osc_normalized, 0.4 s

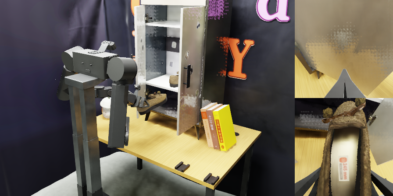R 288 -103 289, 82 -26 -51, -14 -96 25, 71. L 399 99 279, 78 -57 -26, -59 -81 0, 0. Camera -984 -1206 952, 72 61 -34, 65 -76 0

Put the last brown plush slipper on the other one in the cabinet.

[0.412, -0.148, 0.319, -0.151, -0.139, 0.027, 0.40, 0.000, 0.000, 0.000, 0.000, 0.000, 0.000, 1.00]
